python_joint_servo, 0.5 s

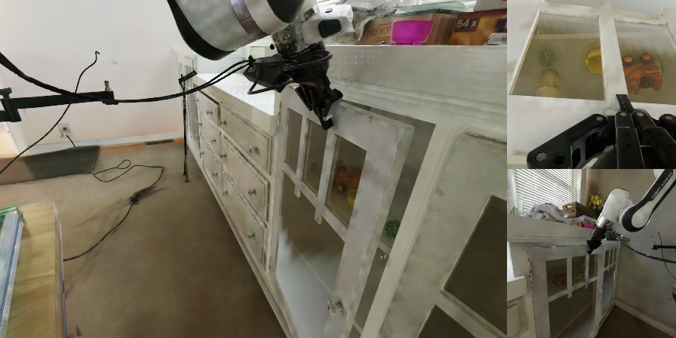R joints -16 15 8 -129 -38 172 42, 646 -59 -147, 46 -11 -88, 25 97 1, 0. Camera 216 -380 -4, 53 72 -44, 81 -59 1
arm.servo_j([-0.288, 0.258, 0.138, -2.249, -0.667, 3.005, 0.731])
arm.gripper.move(0.000)

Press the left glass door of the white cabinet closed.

arm.servo_j([-0.310, 0.344, 0.154, -2.134, -0.646, 2.985, 0.672])
